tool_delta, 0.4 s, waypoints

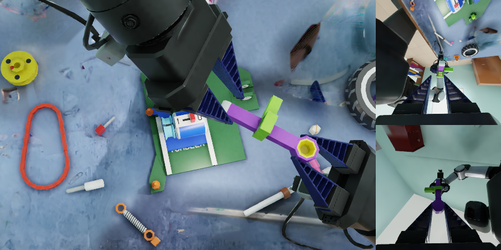R 156 537 117, -79 -45 42, -45 -4 -89, 30. L 61 484 158, 49 81 -32, 41 10 91, 34. Camera 858, 2 96 27, 100 -3 0

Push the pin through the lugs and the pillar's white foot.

R496463518515499520470 L605478502505528481499
